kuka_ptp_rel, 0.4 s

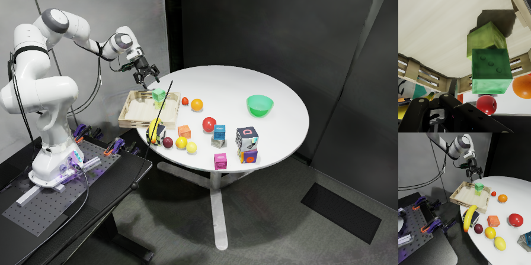R joints 50 61 -50 -91 8 118 113, 627 -30 130, -18 -62 -77, 96 -28 0, 88. Camera -551 -917 1039, 68 34 -65, 46 -89 1

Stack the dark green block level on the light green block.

PTP_REL {A1 0.27, A2 0.18, A3 -0.34, A4 -0.07, A5 0.40, A6 -0.04, A7 -0.29}
